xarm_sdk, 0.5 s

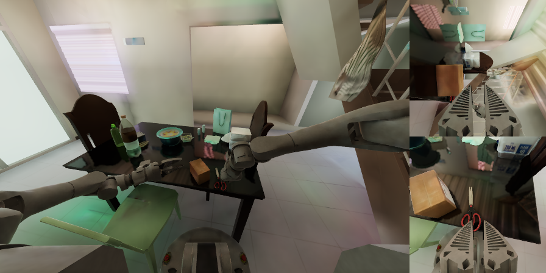R 356 -118 71, 41 1 -91, 2 -100 0, 29. L 398 158 172, 49 -87 0, 0 0 100, 36. Base. Camera -120 21 631, 88 -1 -48, 0 -100 2
right.set_servo_cartesian([355.8, -117.9, 71.2, -179.8, -24.4, 1.2])
right.set_gripper_position(206)
left.set_servo_cartesian([397.5, 158.2, 172.4, 90.0, 0.3, 29.6])
left.set_gripper_position(258)
base.move(0.0, 0.0, 0.0)

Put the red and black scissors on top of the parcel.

right.set_servo_cartesian([354.2, -125.0, 48.1, -180.0, -23.9, 0.3])
right.set_gripper_position(128)
left.set_servo_cartesian([397.6, 158.2, 172.6, 90.0, 0.2, 29.7])
left.set_gripper_position(255)
